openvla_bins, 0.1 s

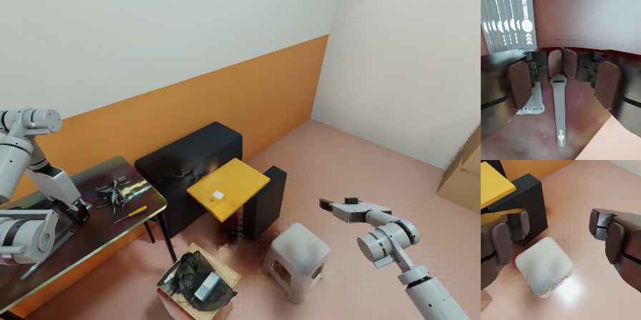R 428 191 1035, 0 1 100, 100 -1 0, 101. L -625 242 901, 0 77 64, 92 26 -31, 15. Base. Camera 779, 0 -77 -64

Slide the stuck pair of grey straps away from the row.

128 128 128 128 128 128 255 128 131 129 126 130 130 37 128 128 128
